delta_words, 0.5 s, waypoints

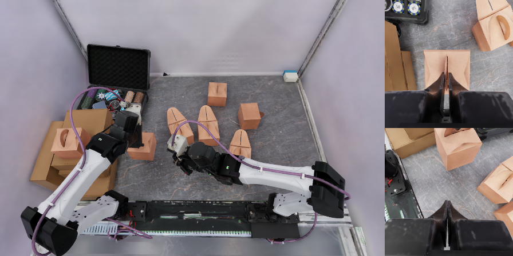R -81 764 295, -80 47 38, 43 0 90, 0. L -229 761 392, 4 75 66, 100 1 -7, 4. Camera 952, -2 87 50, 100 2 0

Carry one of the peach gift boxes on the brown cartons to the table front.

R tipaway 0 L right 21 down 55 near 18 tipaway 2 ccw 3 close 4
